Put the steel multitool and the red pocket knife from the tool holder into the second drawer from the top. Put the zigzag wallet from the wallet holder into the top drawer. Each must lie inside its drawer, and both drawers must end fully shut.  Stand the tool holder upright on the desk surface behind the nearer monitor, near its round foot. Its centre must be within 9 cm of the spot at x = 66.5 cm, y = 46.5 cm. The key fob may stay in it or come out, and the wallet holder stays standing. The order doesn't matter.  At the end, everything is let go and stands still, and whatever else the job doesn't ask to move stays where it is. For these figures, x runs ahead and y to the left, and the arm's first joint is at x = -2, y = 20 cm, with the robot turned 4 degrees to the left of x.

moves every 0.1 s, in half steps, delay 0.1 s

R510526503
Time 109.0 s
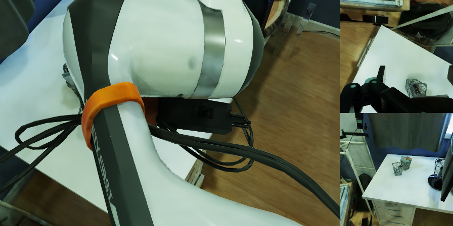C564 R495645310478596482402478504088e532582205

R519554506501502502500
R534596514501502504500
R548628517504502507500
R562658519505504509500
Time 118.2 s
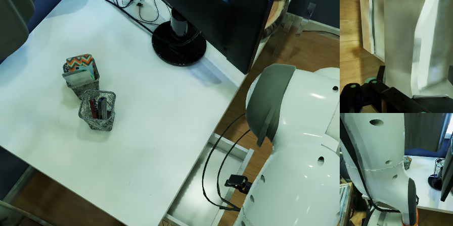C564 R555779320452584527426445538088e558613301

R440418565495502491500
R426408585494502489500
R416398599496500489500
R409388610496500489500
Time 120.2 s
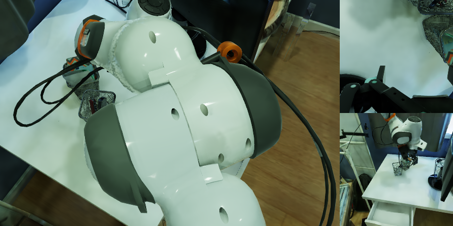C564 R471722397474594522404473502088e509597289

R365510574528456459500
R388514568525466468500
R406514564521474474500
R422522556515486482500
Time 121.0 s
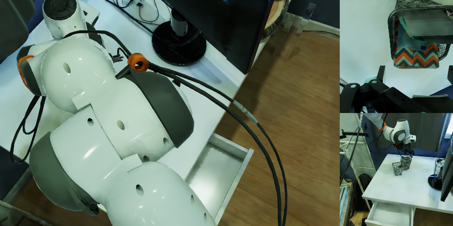C564 R437730407488594531405498470088e488615294

R484502529505504496500
R495492523505504496500
R500488519505504496500
R501486516505504496500
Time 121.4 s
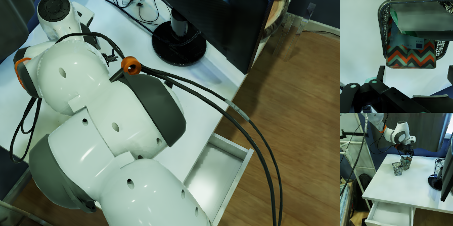C564 R435732409488594531405498470088e486618295

R501488515503504497500
R499490511
R500496506
hold
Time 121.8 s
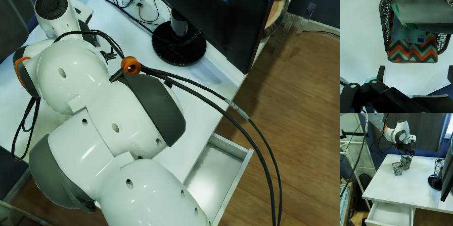C564 R435730411490594532404499471088e486618295

hold
hold
hold
hold
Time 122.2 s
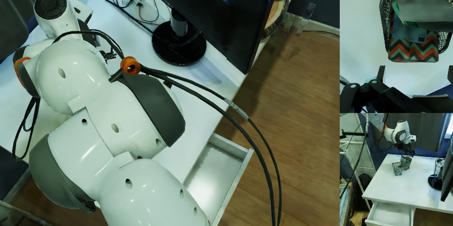C564 R435731411490594533404500472088e486619295

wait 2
R496502495500496500500
R494504494500494500500
R494514494500494500500
R496524493500494500500
R496530495
R495532498
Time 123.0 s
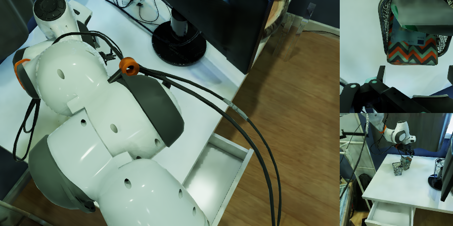C564 R435733410491594532404501471088e486620296

R494526502503494501500
R491522505503494503500
R489516506503494503500
R489512506504496505500
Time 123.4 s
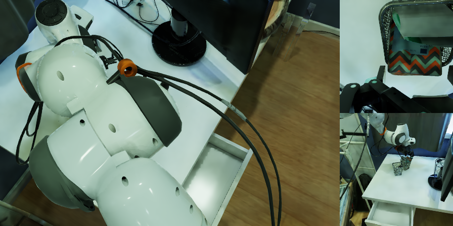C564 R436736410492595531404501471088e485621296

R489508506504496505500
R491506505504496505500
R491504503504496505500
R491502503504496505500
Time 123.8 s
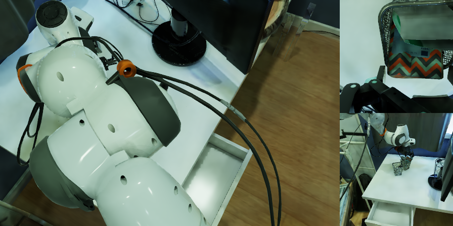C564 R436738410492595531404502471088e485622296

R491502503504496505500
R491500503504496505500
R492502503501496504500
hold
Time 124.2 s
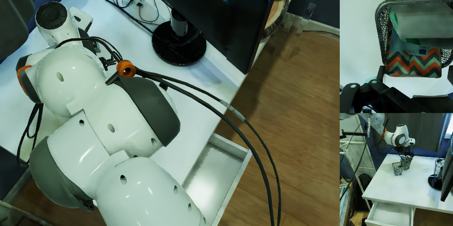C564 R435738410491594533404501471088e485623297

hold
hold
hold
hold
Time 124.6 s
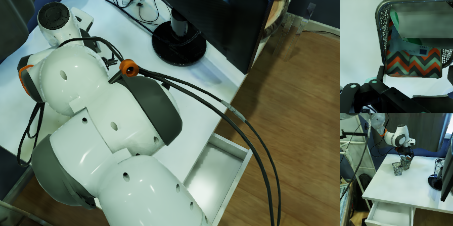C564 R435738411490594533405500469088e485623297

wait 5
R499496498
R501496497
R501496497
R501494496
R501494496
R501494496
R501496496
R502496495
R502496495
R502496495
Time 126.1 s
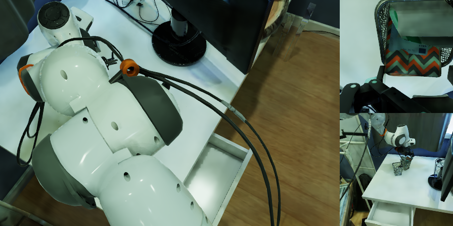C564 R434738411489594533405500469088e485623297

R502498495
R502500495
R504502494
R504502494
R504502494
R503500497
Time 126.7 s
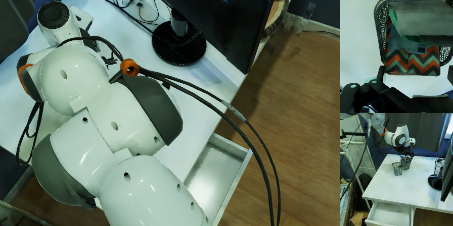C564 R434737410489594532405500469088e486622297

hold
hold
hold
hold
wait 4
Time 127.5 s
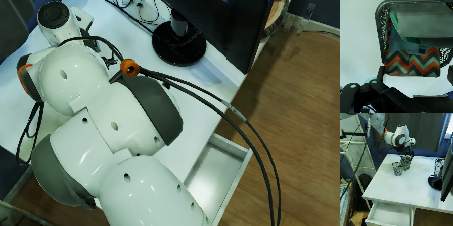C564 R435737410490594532405500469088e486622297

R500500500500500500460
R500500500500500500460
R500500500500500500460
R500500500500500500460
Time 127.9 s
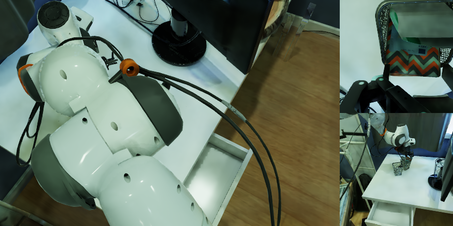C564 R435737410490594532405500469067e486622297

R500500500500500500460
R500502500500500500460
R500502500500500500460
R500502500500500500460
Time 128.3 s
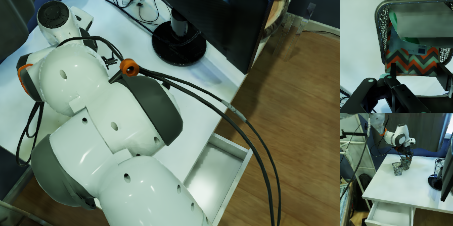C564 R435737410490594532405500469060e486622297

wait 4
R498488507508500504490
R494476515515500506490
R492462520517500507490
R491452522519500506490
R490438527515500507490
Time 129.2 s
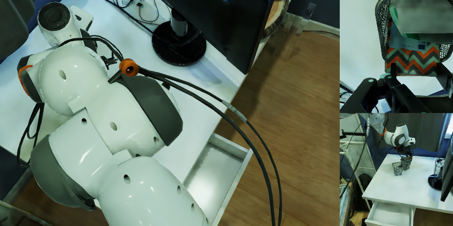C564 R434734412488592537405500469059e486621296

R489426529513500506490
R490418531510500505490
R488414534508500504490
R489424529
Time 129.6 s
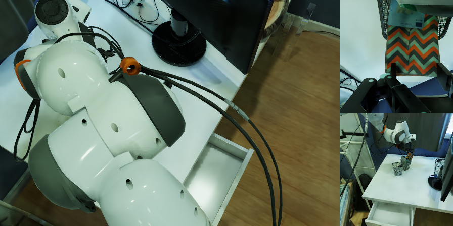C564 R433726415486590541405499469059e486618295

R488436527
R490458520
R493476517
R494490515
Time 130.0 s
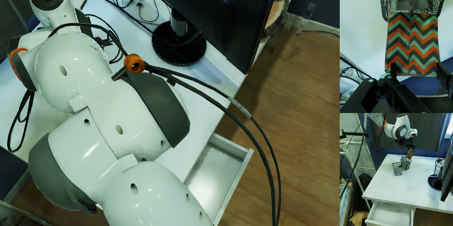C564 R432717417485590542405498470059e488615294

R496494512
R496494512
R496494512
R496494512
R498498511
